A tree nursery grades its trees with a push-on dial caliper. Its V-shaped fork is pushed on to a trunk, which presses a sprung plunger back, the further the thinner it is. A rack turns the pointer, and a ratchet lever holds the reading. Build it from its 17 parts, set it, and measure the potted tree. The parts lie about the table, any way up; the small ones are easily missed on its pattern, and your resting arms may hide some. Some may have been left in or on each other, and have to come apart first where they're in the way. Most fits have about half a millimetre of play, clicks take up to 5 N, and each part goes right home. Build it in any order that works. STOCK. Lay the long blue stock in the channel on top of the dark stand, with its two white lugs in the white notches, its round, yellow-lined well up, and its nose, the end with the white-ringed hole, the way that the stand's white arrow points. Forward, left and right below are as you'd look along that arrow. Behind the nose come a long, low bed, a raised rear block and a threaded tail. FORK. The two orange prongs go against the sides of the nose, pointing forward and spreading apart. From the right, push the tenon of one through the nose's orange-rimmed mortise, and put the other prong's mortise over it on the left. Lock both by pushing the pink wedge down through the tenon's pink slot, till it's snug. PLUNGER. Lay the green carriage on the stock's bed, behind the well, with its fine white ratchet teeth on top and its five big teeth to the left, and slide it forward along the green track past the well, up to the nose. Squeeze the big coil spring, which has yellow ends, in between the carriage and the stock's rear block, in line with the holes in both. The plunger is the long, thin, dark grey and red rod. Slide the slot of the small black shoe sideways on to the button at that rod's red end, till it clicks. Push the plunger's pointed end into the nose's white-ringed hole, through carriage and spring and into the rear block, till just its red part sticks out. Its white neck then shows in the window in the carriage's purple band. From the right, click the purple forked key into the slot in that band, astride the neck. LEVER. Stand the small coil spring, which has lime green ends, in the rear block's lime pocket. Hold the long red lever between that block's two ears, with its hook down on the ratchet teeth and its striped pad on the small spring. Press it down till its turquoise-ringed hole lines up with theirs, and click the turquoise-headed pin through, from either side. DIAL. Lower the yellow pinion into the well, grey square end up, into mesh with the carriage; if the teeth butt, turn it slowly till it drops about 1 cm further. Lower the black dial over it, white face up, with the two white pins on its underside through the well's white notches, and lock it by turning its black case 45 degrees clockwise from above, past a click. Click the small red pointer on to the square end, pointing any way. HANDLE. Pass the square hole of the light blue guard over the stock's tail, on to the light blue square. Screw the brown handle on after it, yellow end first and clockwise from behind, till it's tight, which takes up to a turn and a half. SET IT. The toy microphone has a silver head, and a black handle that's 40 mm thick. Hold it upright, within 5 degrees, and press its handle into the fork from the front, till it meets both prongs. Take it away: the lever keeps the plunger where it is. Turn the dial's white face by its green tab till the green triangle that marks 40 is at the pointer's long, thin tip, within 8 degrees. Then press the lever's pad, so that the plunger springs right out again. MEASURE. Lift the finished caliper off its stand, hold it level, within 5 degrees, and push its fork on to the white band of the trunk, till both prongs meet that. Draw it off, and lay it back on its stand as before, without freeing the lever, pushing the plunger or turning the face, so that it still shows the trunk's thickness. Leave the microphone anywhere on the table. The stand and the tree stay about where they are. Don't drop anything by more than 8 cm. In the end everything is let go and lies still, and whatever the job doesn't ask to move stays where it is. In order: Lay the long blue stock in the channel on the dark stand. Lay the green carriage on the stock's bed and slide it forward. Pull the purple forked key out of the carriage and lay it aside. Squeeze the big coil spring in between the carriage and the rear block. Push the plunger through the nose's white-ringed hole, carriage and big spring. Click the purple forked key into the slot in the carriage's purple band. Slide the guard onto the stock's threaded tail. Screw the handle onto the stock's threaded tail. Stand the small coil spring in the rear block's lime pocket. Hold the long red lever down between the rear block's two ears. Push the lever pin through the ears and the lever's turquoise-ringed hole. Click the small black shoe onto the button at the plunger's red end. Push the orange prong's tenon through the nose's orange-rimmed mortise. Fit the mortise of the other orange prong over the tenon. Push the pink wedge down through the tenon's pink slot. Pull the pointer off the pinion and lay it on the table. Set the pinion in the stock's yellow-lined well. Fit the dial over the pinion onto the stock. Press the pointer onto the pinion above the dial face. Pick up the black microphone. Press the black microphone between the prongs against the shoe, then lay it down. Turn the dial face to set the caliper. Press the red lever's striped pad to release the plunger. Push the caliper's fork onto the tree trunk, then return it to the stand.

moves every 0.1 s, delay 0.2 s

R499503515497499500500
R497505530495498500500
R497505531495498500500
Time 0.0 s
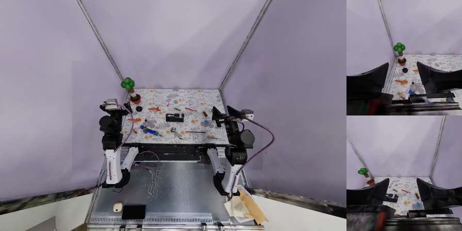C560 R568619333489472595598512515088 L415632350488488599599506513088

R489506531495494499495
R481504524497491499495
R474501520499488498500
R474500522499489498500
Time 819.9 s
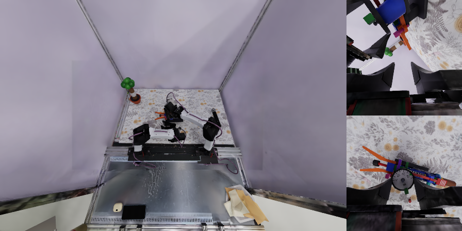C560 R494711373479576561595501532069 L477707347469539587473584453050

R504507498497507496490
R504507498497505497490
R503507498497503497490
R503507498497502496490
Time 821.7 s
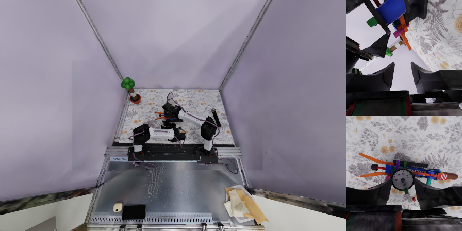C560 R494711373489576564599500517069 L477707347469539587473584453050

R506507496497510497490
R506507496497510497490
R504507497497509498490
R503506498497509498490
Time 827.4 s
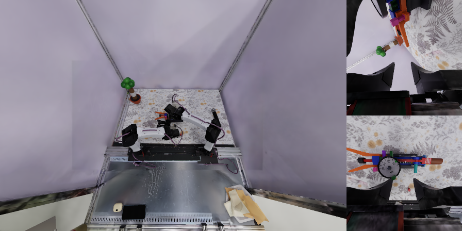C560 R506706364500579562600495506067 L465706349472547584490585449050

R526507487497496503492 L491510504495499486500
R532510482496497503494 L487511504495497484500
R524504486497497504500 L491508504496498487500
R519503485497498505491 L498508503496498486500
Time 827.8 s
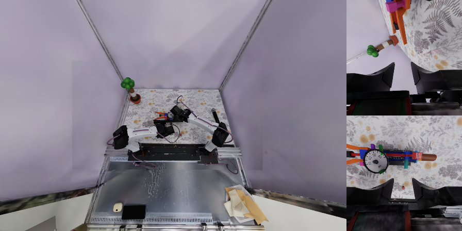C560 R516708360499580560600495508059 L458708350475554581501583445050

R517508481497498505492 L502509503495498485500
R523516473495499504494 L501510502494497483500
R514518467494499504500 L501508503494496481500
R501518464495499505500 L505508502494497479500
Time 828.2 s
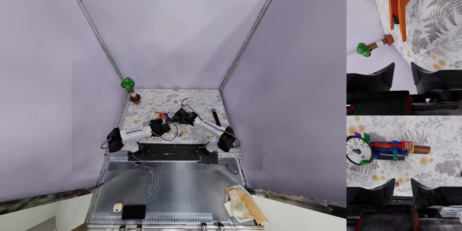C560 R525711354498581559600496509051 L453708350478559578514581443050

R491517467495499505500 L508509502495498481500
R480519465494498505500 L509509502495497479500
R475517467494498505500 L510509503494497477500
R477513474495500505500 L510507503495497479500
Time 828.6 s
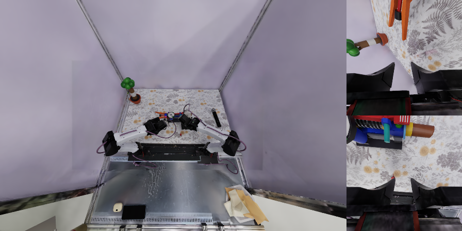C560 R528717344497583555599496512051 L450709350484566574530574440050

R476516477496499504500 L511507504495497477500
R476520480496500503500 L513508503495496475500
R481529484496500501500 L512508504494495472500
R488534490496500499500 L513506505494495469500
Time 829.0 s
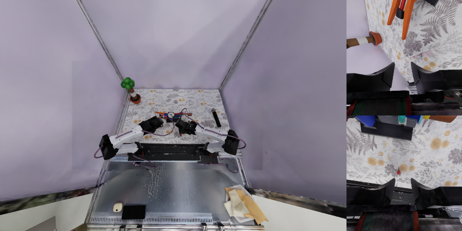C560 R522720335492585553598499517051 L449710350492571570544565439050

R495526497497502500500 L515505505494495468500
R496515499498502501500 L517505505494496468500
R494504500499502503500 L518505506494497468500
R494502500499502503500 L519504506494497468500
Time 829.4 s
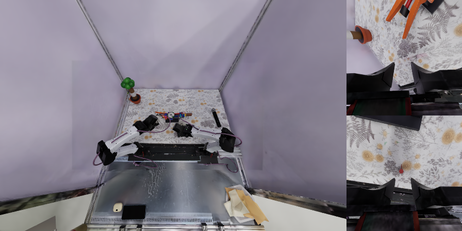C560 R519729332493586550598496520051 L446712350503575566564549441050

R496502499498502502500 L520502507495497468500
R497503498498502501500 L521499508496497467500
R498503498498502501500 L521498508496497467500
R499502498 L521496509497497467500
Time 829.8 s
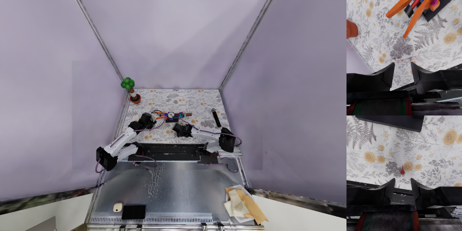C560 R518729332492586551598498519051 L445714350516577562579528445050

R499501498 L522495509497498467500
R499500498 L523494509497498467500
L522492510498498467500
L522491510498498467500
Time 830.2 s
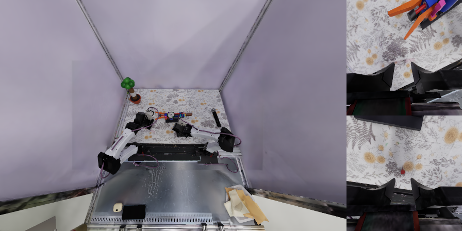C560 R518730332492586550598499518051 L445716351529575559588503452050

L521489512499497467500
L520487513500496468500
L521486514502496471500
L521486514503496475500
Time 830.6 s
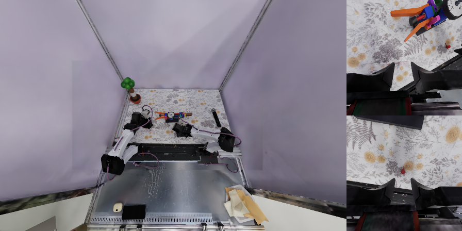C560 R518730332492587549598499518051 L446717352542569559590478462050

L521485514504497478500
L519485515504496480500
L523486514504496480500
L527486513504496481500
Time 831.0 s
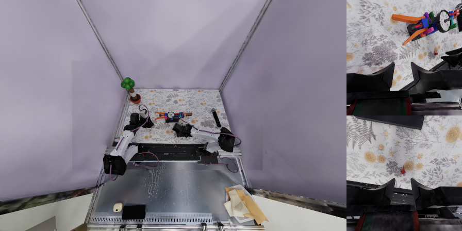C560 R518730332492587549598499518051 L448717353549562561587460471050

L530486512504496481500
L532484512505496481500
L531488508504497483500
L530491505503499485500
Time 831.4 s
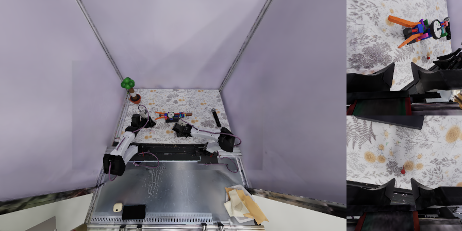C560 R518730332492587549598499518051 L454718354553556563582448477050

L529493502503501487500
L522491505504501490500
L520491504504501492500
L518491505504501493500
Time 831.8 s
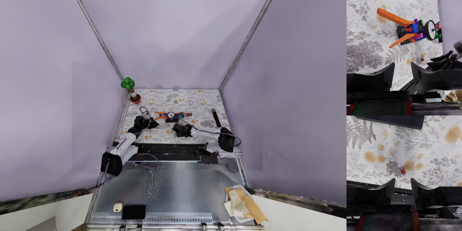C560 R518730332492587549598499518051 L461720352558552563577440479050

L519493503503502493500
L517494502502502493500
L516493503503502493500
L516493503503502493500
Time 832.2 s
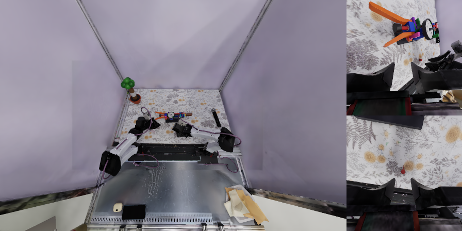C560 R518730332492587549598499518051 L464720351559550563575437480050

L517494502503503494500
L516493502503503494500
L513492504503503495500
L510492505504502495500
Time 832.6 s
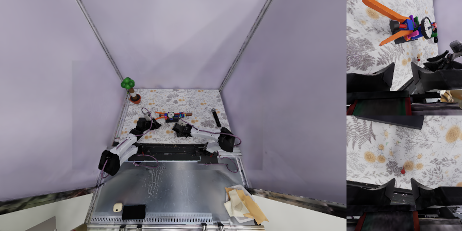C560 R518730332492587549598499518051 L466720350561549563573435480050

L509491505504502496500
L509491505504502496500
L509491505504502496500
L508492504504502496500
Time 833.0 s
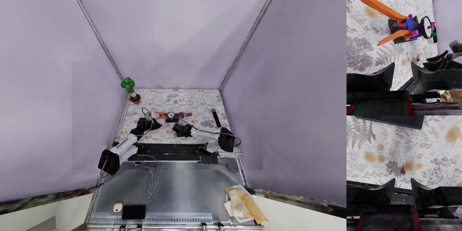C560 R518730332492587549598499518051 L467721350561548563573434480050

L506492504503502497500
L505493502503502498500
L503496500
L502497500
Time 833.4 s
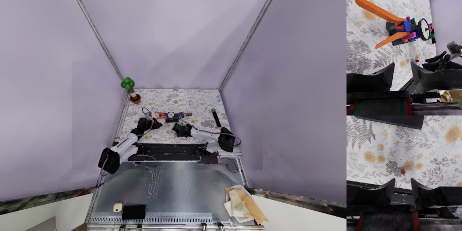C560 R518730332492587549598499518051 L469720351562546563571433478050

L501498499
hold
hold
hold
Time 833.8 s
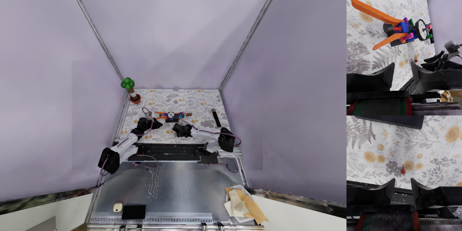C560 R518730332492587549598499518051 L469719351564544563570433477050

R497504504501500501494
R494508508502500503494
R494514509502501502491
R496520509501501501495
R501520506
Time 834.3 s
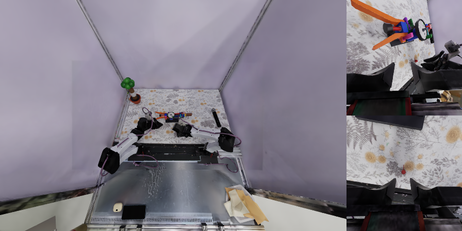C560 R517730332490586550598501518045 L469719351564544563570432476050

R503520506
R503517506
R502518506500500499495
R503519505500500499495
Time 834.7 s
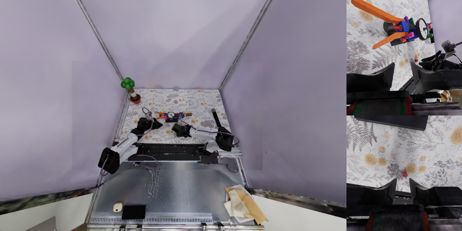C560 R516733333490586550599501517041 L469719351564545562570433477050

R503516505
R504516504
R504516504499499498500 L500499501
R505517503
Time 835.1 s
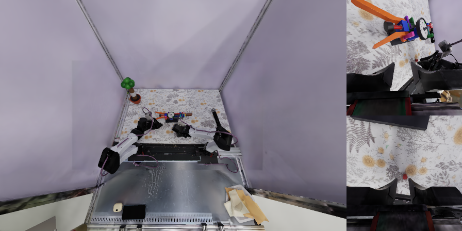C560 R516736334490586550599501517037 L469719351564545562570433477050

R505516502
R505513501 L500499501
R504510501
R504509501 L500499501
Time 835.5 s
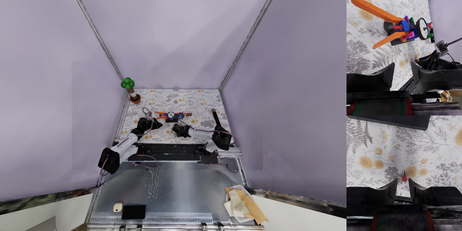C560 R516738335491586550599500517037 L469719351564545562570433477050

R504509500 L500498501
R504508500
R502505499
hold
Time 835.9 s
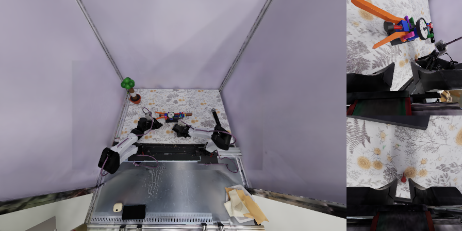C560 R517740335492586550599500517037 L469719351564545562570433477050

hold
hold
hold
hold
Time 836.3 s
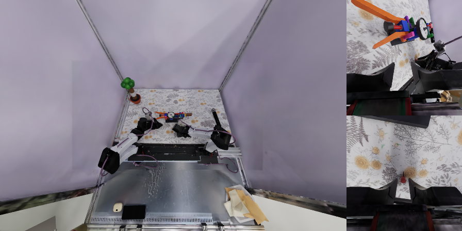C560 R517740335491586550598500518037 L469719351564545562570433477050

hold
R501500500500501500464
R501500500500501500464
R501500500500501500477
R501500500500501500487
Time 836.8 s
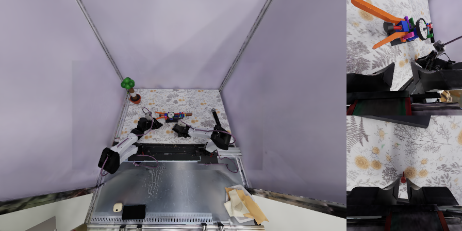C560 R517740335491586550598500518019 L469719351564545562570433477050

R500500500500501500487
R500500500500501500487
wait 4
R505493498499500497490
R510485495498500495490
R509473496497497495490
R505461498498495496490
R494447507499491499490
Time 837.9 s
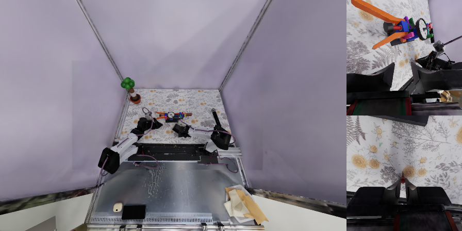C560 R519740334494588548598497518015 L469719351564545562570433477050

R489439512499487500490
R488436516499485499490
R489436516498483499490
R489437516498481498490
